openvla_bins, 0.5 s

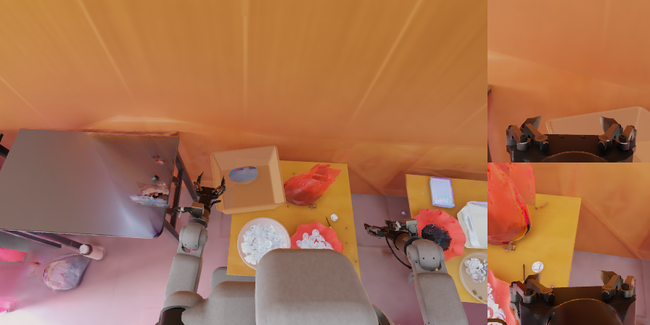R 548 252 1228, -13 -15 98, 99 -12 11, 88. L -129 51 1243, 17 -73 66, 98 14 -10, 88. Camera 1403, -1 -44 -90

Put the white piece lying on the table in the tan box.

88 123 174 91 145 151 255 128 128 128 128 128 128 255
